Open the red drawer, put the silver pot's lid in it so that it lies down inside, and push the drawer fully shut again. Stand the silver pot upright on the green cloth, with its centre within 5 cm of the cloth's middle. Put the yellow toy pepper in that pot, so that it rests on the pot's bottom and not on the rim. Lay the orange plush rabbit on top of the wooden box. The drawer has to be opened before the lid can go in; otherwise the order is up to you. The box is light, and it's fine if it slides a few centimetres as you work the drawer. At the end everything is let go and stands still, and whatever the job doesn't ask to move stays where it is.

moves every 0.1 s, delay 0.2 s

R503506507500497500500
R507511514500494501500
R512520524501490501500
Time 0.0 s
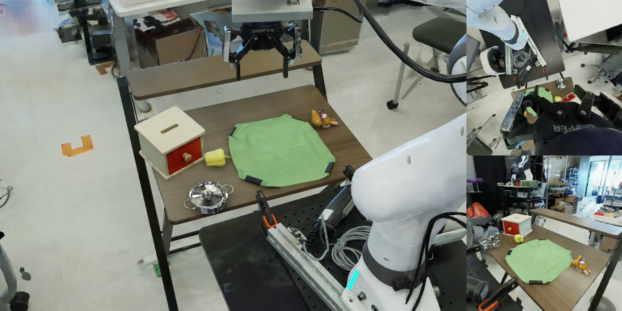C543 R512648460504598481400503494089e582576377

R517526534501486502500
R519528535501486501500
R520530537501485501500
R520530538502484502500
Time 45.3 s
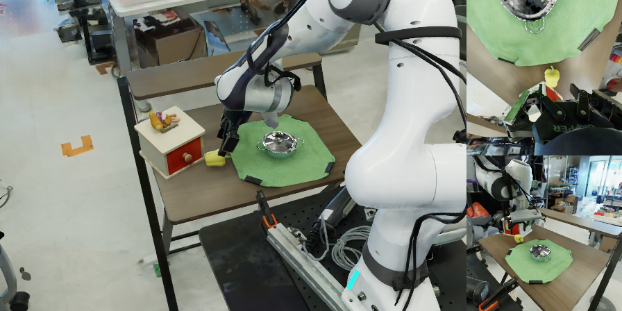C543 R488746520467594499505501400072e564604464

R501527504498501495500
R500527504498501496500
R498525503498501497500
R497522502499501497500
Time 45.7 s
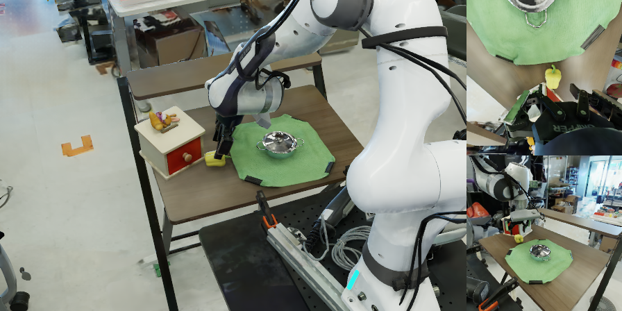C543 R486750520472596499506501400072e558606464

R496519502
R496518502
R496518502
R496517503
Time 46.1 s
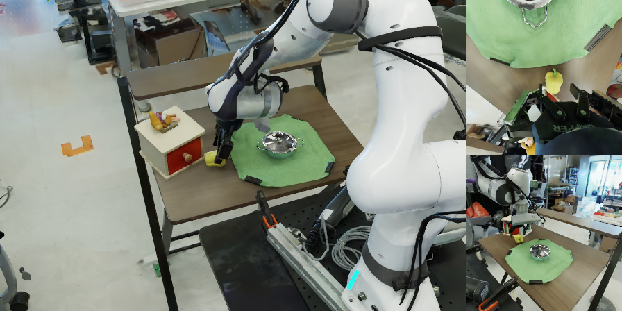C543 R486755520473596498506500400072e557609466

R497515503
R497512504
R498510503
R499509503
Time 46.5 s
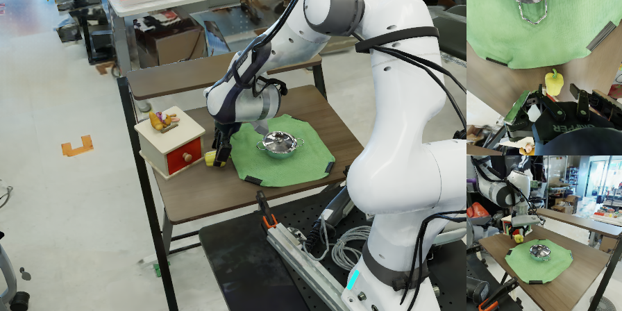C543 R485757520473596497506499400072e556611466

R499508503501501498460
R499508503501501498460
R499508502501501499460
R498506501500501499460
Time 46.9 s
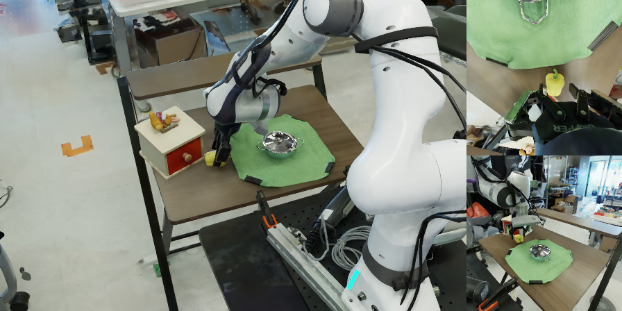C543 R485757521474596498506499400064e555611467

R499504501500501500460
R500502500500500500460
R501502500500500500462
R501502499500500500462
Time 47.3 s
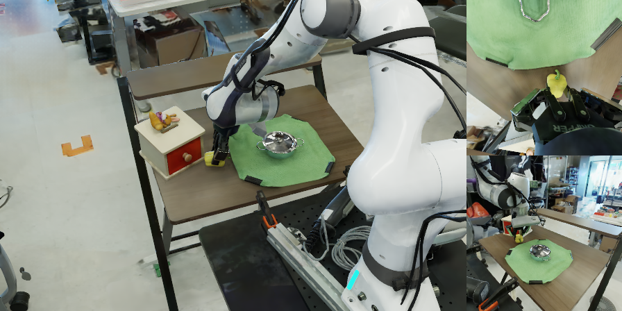C543 R484759521475597499505500400038e554612467

R501502499500500500462
R501502499
R501502499
R501502499
R501502499
R501502499
R501502499
R501502499
R501502499
R501502499
R501502499
R501502499
R501502499
R501502499
R501502499
R501502499
R501502499
R501502499
R506490494
R510478490
R519467484499507500490
R528457480499514500490
R539455478499519500490
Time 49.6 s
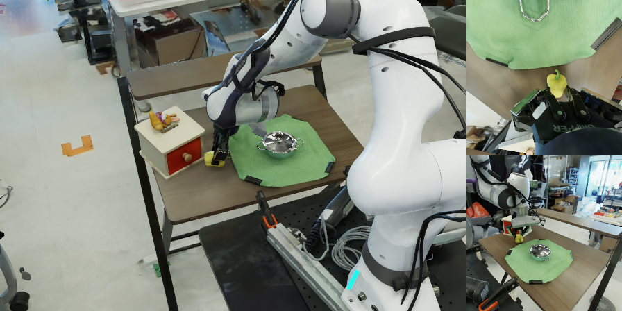C543 R485758521474597499505500400038e555611467

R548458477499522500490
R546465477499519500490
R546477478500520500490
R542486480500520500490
